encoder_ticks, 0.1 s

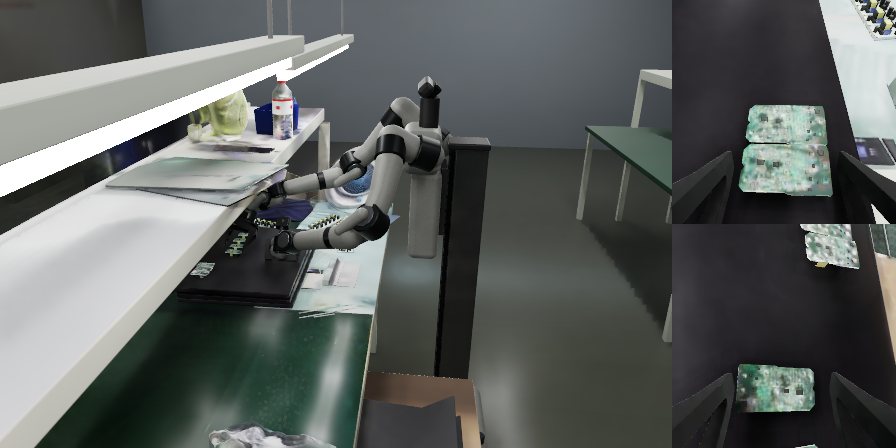R joints -34 0 -24 -54 -27 -2 -56, 615 39 95, 24 66 -71, 96 -3 29, 60. L joints -19 45 -38 -95 15 -2 -58, 434 49 77, -2 -85 -53, -100 2 0, 67. Camera 30 1851 855, 12 -93 -34, -99 -13 0
1664,2052,1781,1437,1740,2025,1409,60,1831,2562,1617,970,2219,2026,1384,67

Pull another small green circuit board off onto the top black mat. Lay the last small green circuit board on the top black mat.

1684,2155,1717,1275,1848,2114,1386,68,1831,2562,1617,970,2219,2025,1383,68
